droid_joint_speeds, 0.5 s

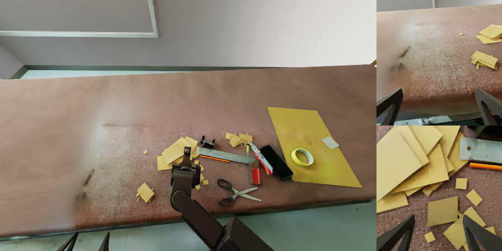R joints -54 -1 63 -55 -45 -54 64, 595 -22 40, 42 -8 -90, -11 -99 3, 66. L joints -16 -13 9 115 14 -4 -31, 376 291 76, 94 -1 -35, -2 -100 -3, 99. Camera 426 -17 658, 55 -2 -84, -1 -100 1

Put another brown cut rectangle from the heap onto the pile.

[0.00, 0.00, -0.01, 0.00, 0.01, 0.00, 0.00, 0.33, 0.00, 0.00, 0.00, 0.00, 0.00, 0.00, 0.00, 0.01]
